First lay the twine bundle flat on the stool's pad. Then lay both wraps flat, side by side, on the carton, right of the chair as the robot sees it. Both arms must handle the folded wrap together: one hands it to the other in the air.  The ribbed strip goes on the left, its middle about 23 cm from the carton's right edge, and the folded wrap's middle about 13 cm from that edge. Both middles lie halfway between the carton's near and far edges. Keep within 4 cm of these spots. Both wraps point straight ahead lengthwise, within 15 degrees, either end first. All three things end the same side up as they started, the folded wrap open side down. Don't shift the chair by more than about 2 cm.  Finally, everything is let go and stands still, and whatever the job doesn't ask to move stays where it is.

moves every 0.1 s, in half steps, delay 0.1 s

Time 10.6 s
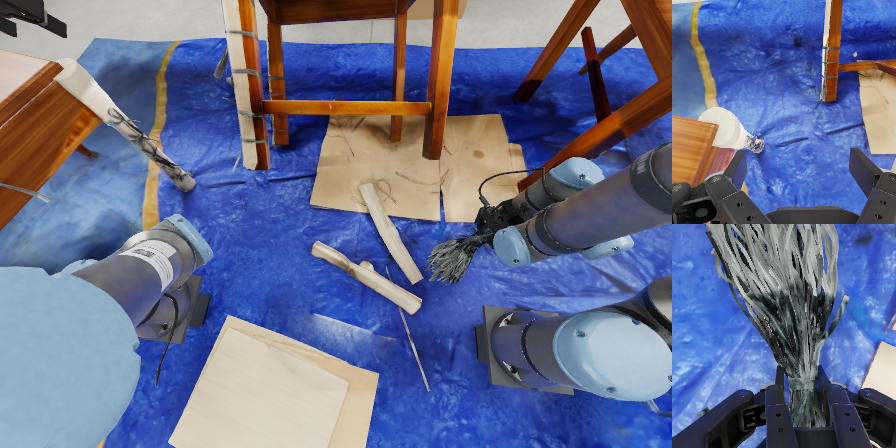C569 R593688308476597489460501592028 L378563358509588547599498486088

R407420484498506496490
R387424479499506498490
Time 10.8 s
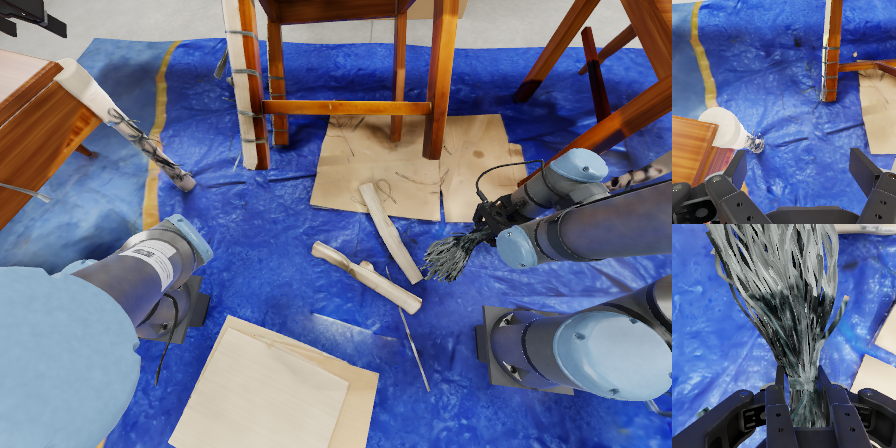C569 R586680307477597489462501592028 L378563358509588547599498486088

R369434470498508496490
R368438466498508496490
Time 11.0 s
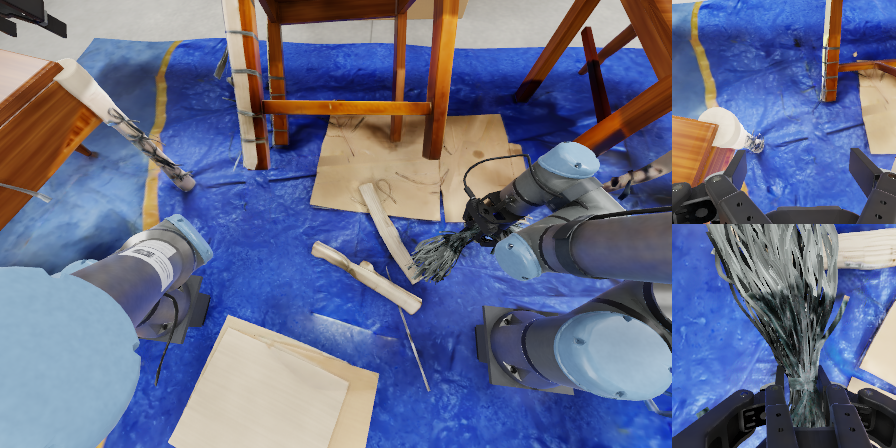C569 R574674305477597489464502593028 L378563358509588547599498486088

R366444458498510496490
R366448454499512498490
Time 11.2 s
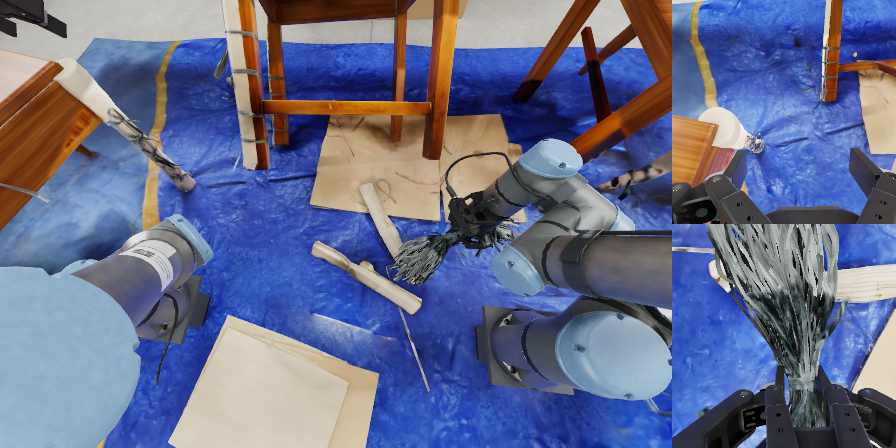C569 R562669301479597489467503594028 L378563358509588547599498486088

R367452447501512497490
R367454440501514497490
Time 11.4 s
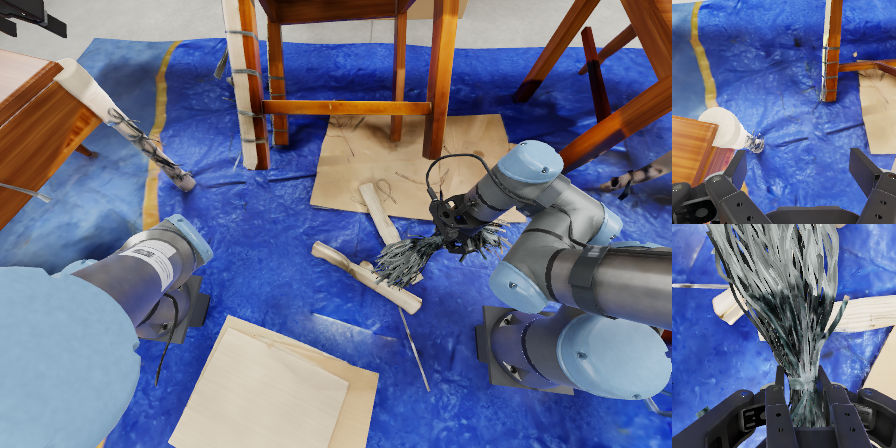C569 R550665297479597490471503596028 L378563358509588547599498486088

R370458432502514499490
R372460427500516500490
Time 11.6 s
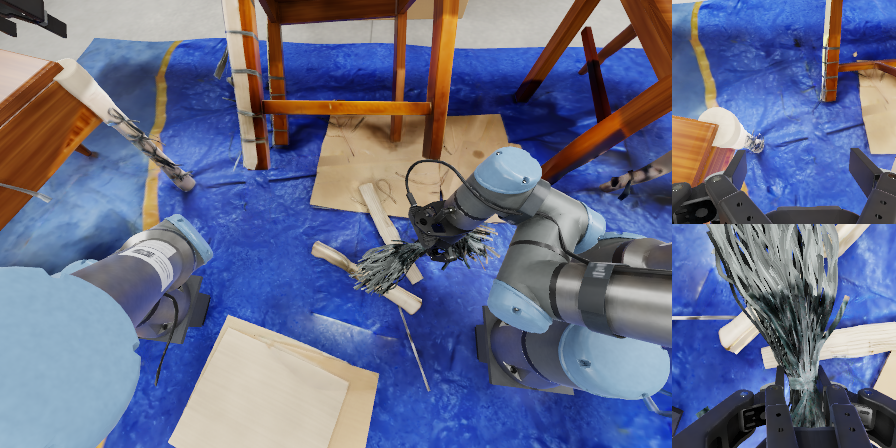C569 R538661291479597491475503597028 L378563358509588547599498486088

R376464418502516499490
R377466416502518499490
